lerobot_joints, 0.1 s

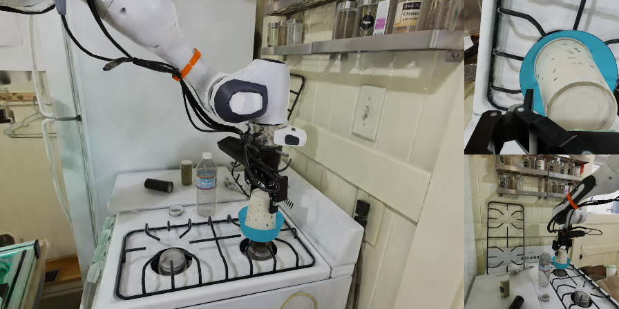R joints 7 22 -10 -110 5 134 -10, 632 -30 136, 4 0 -100, -4 100 0, 82. Camera 286 -534 478, 42 84 -33, 90 -43 4
{"j1.pos": 7.0, "j2.pos": 21.6, "j3.pos": -10.5, "j4.pos": -110.4, "j5.pos": 5.3, "j6.pos": 133.6, "j7.pos": -9.7, "grip.pos": 94}

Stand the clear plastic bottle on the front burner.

{"j1.pos": 7.3, "j2.pos": 21.9, "j3.pos": -10.7, "j4.pos": -109.6, "j5.pos": 4.6, "j6.pos": 133.1, "j7.pos": -8.6, "grip.pos": 94}
